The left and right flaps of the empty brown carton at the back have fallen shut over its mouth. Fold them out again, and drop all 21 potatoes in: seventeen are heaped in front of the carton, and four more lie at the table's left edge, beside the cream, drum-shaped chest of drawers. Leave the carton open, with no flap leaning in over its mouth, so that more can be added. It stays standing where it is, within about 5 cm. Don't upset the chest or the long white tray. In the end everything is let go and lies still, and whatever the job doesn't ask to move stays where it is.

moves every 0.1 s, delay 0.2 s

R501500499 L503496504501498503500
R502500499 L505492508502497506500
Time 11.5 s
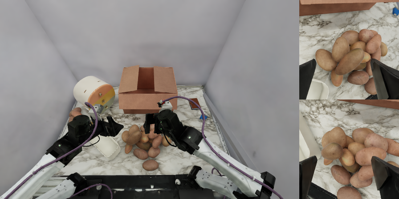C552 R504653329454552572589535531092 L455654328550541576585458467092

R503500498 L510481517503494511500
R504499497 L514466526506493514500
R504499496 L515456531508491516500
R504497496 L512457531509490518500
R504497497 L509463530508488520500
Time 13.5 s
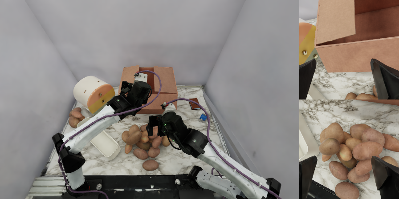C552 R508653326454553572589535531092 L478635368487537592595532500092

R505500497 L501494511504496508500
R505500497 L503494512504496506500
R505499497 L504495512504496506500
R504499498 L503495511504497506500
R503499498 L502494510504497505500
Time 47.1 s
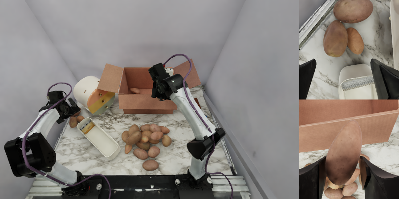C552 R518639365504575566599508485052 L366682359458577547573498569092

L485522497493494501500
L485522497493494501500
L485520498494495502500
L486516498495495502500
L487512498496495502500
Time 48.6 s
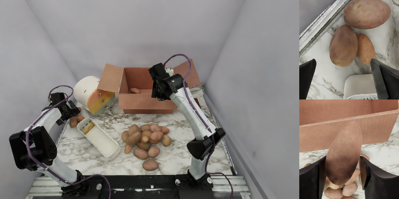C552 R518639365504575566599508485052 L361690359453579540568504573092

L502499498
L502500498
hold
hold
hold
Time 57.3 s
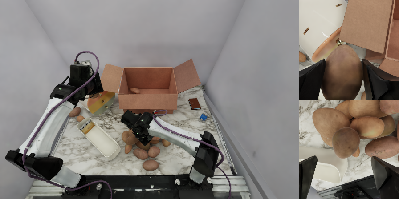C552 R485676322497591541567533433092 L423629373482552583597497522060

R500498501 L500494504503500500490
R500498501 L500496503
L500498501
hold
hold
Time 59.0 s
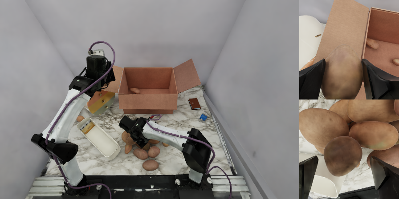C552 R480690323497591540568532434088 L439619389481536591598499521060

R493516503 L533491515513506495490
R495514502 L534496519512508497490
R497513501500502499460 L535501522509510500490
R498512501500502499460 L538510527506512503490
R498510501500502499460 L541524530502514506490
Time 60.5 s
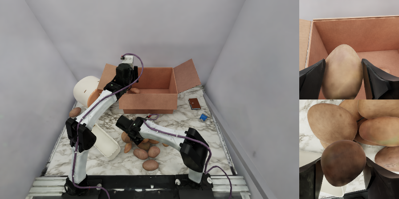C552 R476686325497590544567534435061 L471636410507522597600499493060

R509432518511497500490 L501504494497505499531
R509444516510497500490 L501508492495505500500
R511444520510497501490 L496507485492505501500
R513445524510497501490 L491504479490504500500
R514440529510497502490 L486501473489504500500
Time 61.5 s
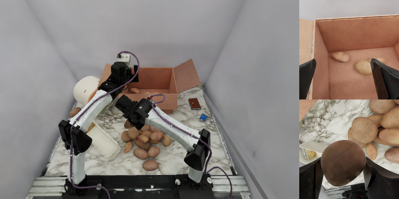C552 R479656336492583555572543445061 L467631405510524597599497490092

R512454531511494502490 L473528472482499501500
R514453534512494502490 L469524470483498500500
R515456535513493501490 L465516469485497499500
R512464529511493500490 L469513470486498499500
R513464531512492499490 L466510468487497498500
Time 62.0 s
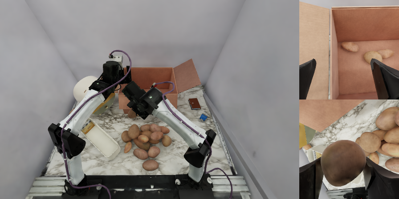C552 R485644345489578561574547453061 L457632400505533594600498495092

R513464533513492498490 L464510466487496498500
R516464536515491496490 L460514462486495498500
R520465539516492494490 L458514460486493497500
R520470537515492493490 L458516459486493497500
R516471536515492493490 L459518459485493497500
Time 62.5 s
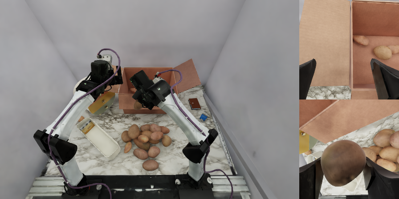C552 R492636355490574567581545462061 L443629393498538593600497503092

R512474532514493495490 L459522459485492497500
R508474529513494496490 L459525460484492496500
R506474528513495498490 L459529459484491496500
R505474527513496499490 L460530460484491496500
R507475526513496499490 L460532460484490495500
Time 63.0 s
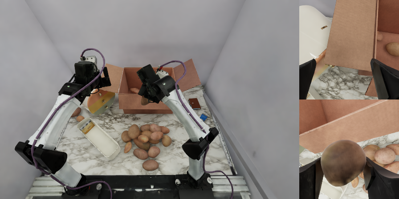C552 R500635362493571570589536472061 L427627384488543590599495515092

R507475527513497500490 L461533461484490495500
R506476528512497500490 L461536462484490494500
R506477528512497500490 L462538462484489493500
R505478528512497499490 L463540464484489493500
R505476527512497499490 L464540466484489492500
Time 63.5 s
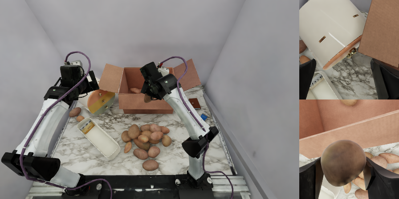C552 R504635367495570572592531477061 L410630375476549584595494531092

R505475527513497500490 L465542468484488491500
R505474528513497500490 L466544469484488491500
R504474524512498502490 L468547469484487490500
R501475520511499503490 L469548469485487489500
R498475517511499504490 L471551471485487488500
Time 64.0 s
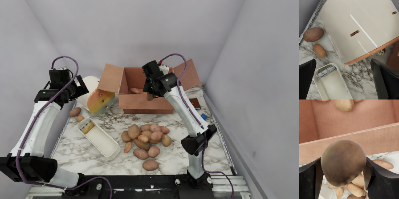C552 R507635371497569573595525481061 L393638370465557574588493547092

R497473516511499505490 L473553473485486488500
R497472516511500506490 L478557478486486487500
R497472515511500506490 L481562482486486487500
R497475514510500506490 L484570487486486486500
R497482511508500504490 L485572491487485487500
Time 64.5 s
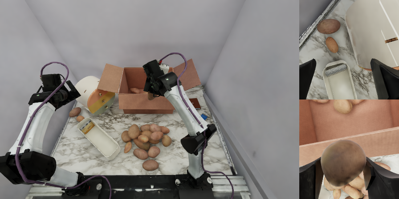C552 R507635373497568574595524482061 L380647365457565563578490562092

R498490506505500503490 L487570492489485488473
R498493503503500502490 L488566492490485489473
R499496501 L490560490491487490481
R500498499 L490555489492488492500
R501499498 L494548487492490493500
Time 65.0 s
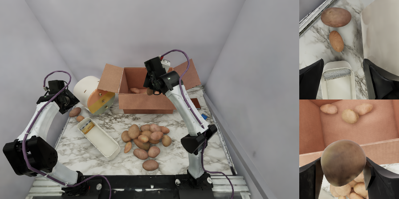C552 R506630377494561579594529484061 L373666366456574551566489574066

R501499498 L496542486492492494500
R501499498 L498538486493493495500
R501499498 L498538484492494495500
R501499498 L499539483492494495500
R501499498 L499540482491494495500
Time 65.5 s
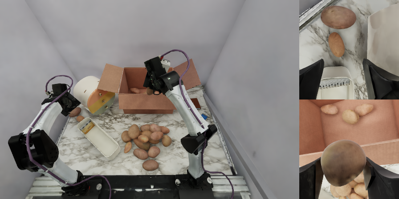C552 R506630377494561579594529484061 L371675367455575547560487579065

R501499498 L500536481491495495500
R501499498 L500535481491495495500
R501499498 L500534481491495495500
R501499498 L500535480491495496500
R501499498 L500536479490495495500
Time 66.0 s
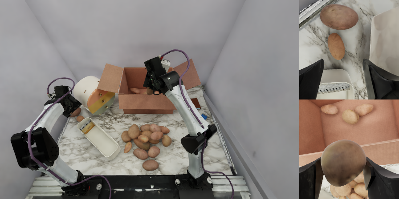C552 R506630377494561579594529484061 L370679368454576546558486580065

R501499498 L500536478490495495500
R501500498 L500535479491495495500
L501533479491496496500
L501530478491496496500
L502527479491496496500
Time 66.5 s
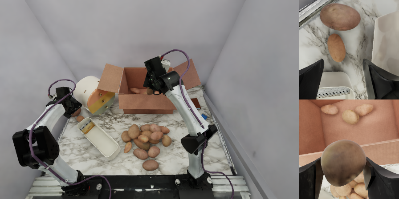C552 R506629377494561579594529484061 L369683368454576545556486581065

R499503500 L502526479491497496500
R499503501 L502526478490497496500
R499502501 L502526478490497496500
R499502501 L502523480491497496500
R499502501 L502516484493498497500
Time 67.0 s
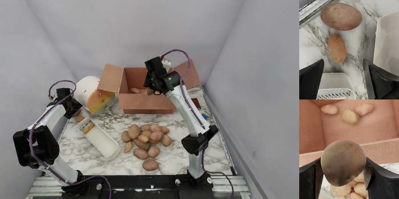C552 R507629376494561579594530484061 L369685367454577544556486582065

R499502501 L502508489495499498500
R499502501 L502503494497500499500
R499502501 L501500498
hold
R499502501
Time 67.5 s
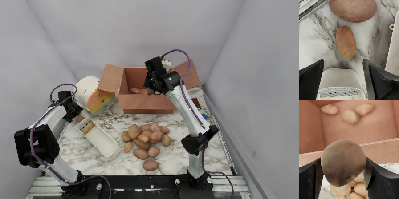C552 R507629376494561579594530484061 L370690363455581537553491584065

L500498502
L500498502
L500498502
L500498502
L500498502
L500498502
L500498502
R503493504502500499490 L498507505
R506484508505500499490 L495516509
R510476511510498498490 L493528513
R516472512514497496490 L490536516
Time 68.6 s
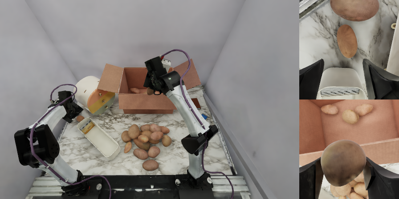C552 R506628377494560579594530485061 L370691363455582537553491584065

R521469518517496494490 L489535515
R524460521521495494490 L490532514503500500500
R525454529523496493490 L492526512503501500500
R524456534523497491490 L493521511504501501500
R521467538520498489490 L496516509503502500500
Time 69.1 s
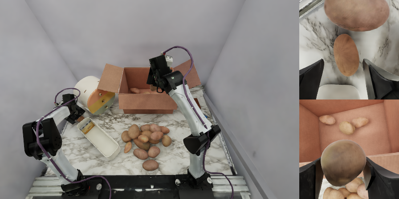C552 R512625383495553585596525490061 L367704366455582535552493585065

R518479539517499488490 L497514506503502500500
R513498539511499489490 L498510505
R508516538506499489490 L500507503
R504532533500498491490 L501506502501502500460
R502541528497497493490 L502506501500502500460
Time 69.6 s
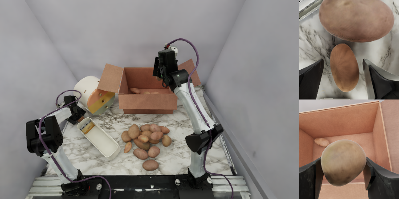C552 R520618395498538593599516495061 L365709369454581536551491585065

R500542522496496495490 L502505500500502500460
R499541519496496497490 L502504500500502499460
R499537516497496498490 L503495499500502500460
R498535514497495499490 L503485498501502501460
R498529512498496499490 L502472497502501502490
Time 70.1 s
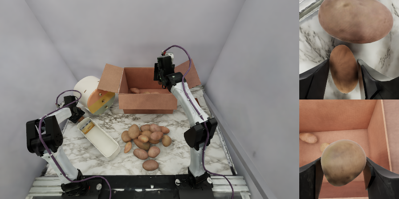C552 R521635402500546589600508496061 L365709369454581537551491585046

R499522511499496500490 L501460496503500503490
R498510506500497500532 L502446492503500504490
R497502501501498500532 L501434492504499506490
R497497498501498500530 L501431492504499507490
R497497488497498498500 L504430493505501507490
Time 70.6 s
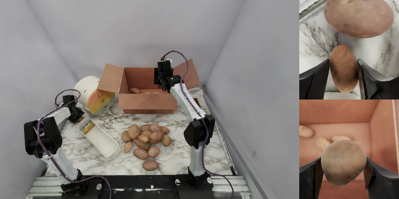C552 R521644405498550586600507498075 L365704366454582535551492586046

R498496480495498498500 L509433493505503507490
R498493474494499498500 L514435492504505506490
R497493474494499498500 L512446495503504505490
R495490469493499498500 L513446495504506506490
R494488465493499499500 L516446494504508506490
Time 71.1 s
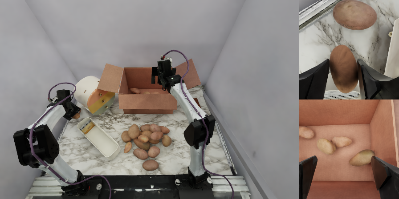C552 R521643404497551586600507499091 L367686364450578538553492585046

R495489460492500499500 L520442491505510506490
R498492465493500499500 L516447495506508506490
R495495463491500499500 L518445495507509506490
R493498460489500499500 L520446495506510506490
R493501462489500499500 L519452494505509505490
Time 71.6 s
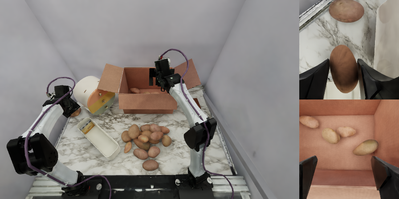C552 R517640396495555583600508501091 L373673362451575544560492580046

R490504460488500499500 L522447494506511506490
R490506459488500500500 L524445493507512506490
R491505460489500500500 L524447492507513505490
R490506461490501500500 L528445494508514505490
R489506462491501500500 L531446496508516505490
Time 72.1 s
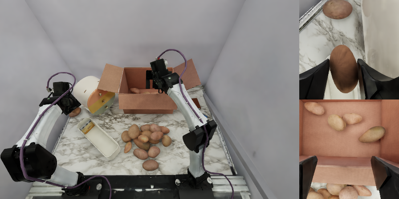C552 R512639387492562578599510502091 L381662360454572552569493572046

R488506462491501501500 L535446497507517505490
R486511461492502501500 L539448500507519504490
R485516459492502500500 L541450502506520503490
R491518465492502499500 L532459501506516502490
R489522467493502499500 L533463503505516502490
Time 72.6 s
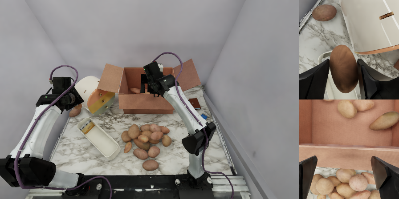C552 R504640377488567574599514503091 L392648361460567563581494558046

R489526468493503499500 L535468506504516502490
R486532465493503498500 L541468510504518501490
R482532465494503499500 L545471516503519501490
R482532467495503499500 L545478519502518501490
R485532469496503499500 L545482519502518502490
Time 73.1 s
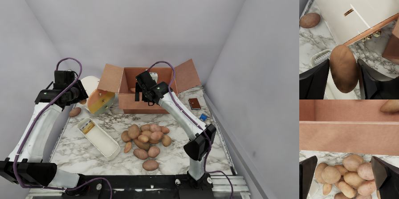C552 R496648366487572569599516502091 L404636364471563572590494542046

R487533471496503499500 L545484519503517502490
R488533471495503499500 L545483519505516502490
R488533472495503498500 L542483520506514502490
R489534472495502498500 L539484520506512501490
R493533474495502497500 L532485518506509501490
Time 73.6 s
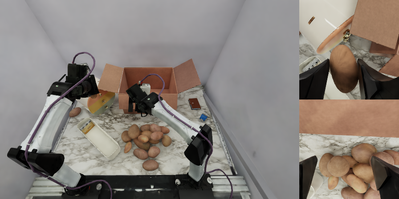C552 R487660356485575564598518502091 L420634371482562576597497525046

R497532477495502496500 L526485515507507501490
R500525481496502496500 L520485512507506500490
R502522484496502495500 L517484511508504500490
R504523484496502495500 L516482514509504500490
R505525484496501494500 L518481516509503500490
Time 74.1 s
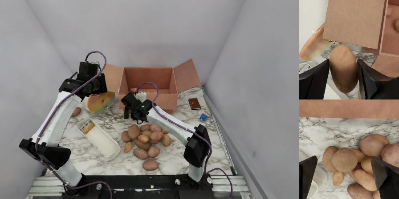C552 R481668349484577561598520501091 L430635376488562577599499516046

R505528484496501493500 L518481516510503500490
R505528484496501493500 L517481516510503500490
R504526485496501493500 L515482514510502500490
R506527486496501493500 L514482514510502500490
R507527487496501492500 L513482514510501500490
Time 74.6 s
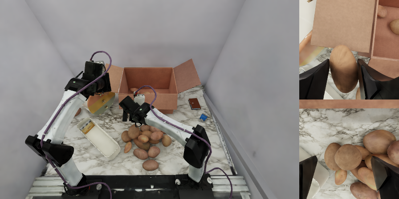C552 R478671346483578560598521501091 L435636379490561579599500513046

R508529488496501492500 L513481513510501500490
R507529488496501492500 L512480513510501500490
R507530488496500491500 L512479513510501499490
R508529488496500491500 L510478511509501499490
R509527489497501491500 L508478509509501499490
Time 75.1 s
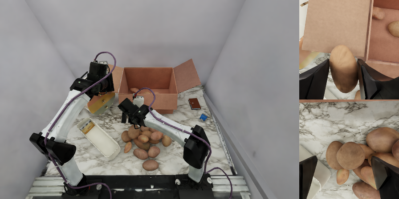C552 R477673345482578560597522501091 L438637382490559580599501512046

R511526490497501491500 L506479507508501499490
R512525491497501491500 L505480506508501499490
R512524492496501491500 L506480506508501499490
R512523492496501491500 L506480506508501499490
R511520492497501492500 L505481505507501499490
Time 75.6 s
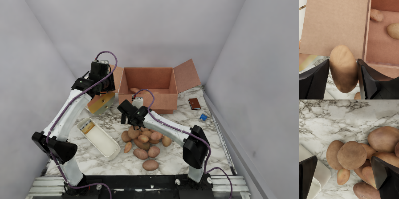C552 R476675344482578560598522501091 L439636383490558581599501512046

R510515493497500493500 L503485503505501499490
R508508494498500495500 L501491502503500499490
R504502498 L499497500
R502500499
hold
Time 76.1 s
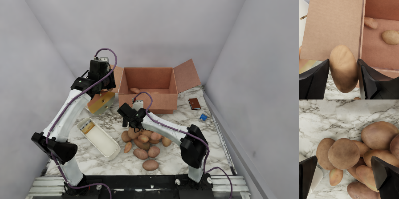C552 R478680342488581558599515500091 L440631385491552585599499511046

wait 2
R499498501
R499498501
R499498501
R499498501
R499498501
R499498501
R496508501500502498500 L509495504501502500490
R493517501500504495500 L517489509503504500490
R491529500500505494500 L529483514505507500490
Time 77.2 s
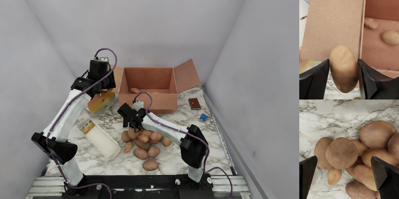C552 R479680342489581558599514500091 L440631385491552585599499511046

R490535500501506494500 L539486516505509500490
R493533500502505497500 L545500516502511502490
R495529502503504500500 L546512516500512504490
R497525503503503501500 L544521518500512505490
R498523502503502501500 L543524521500513505490
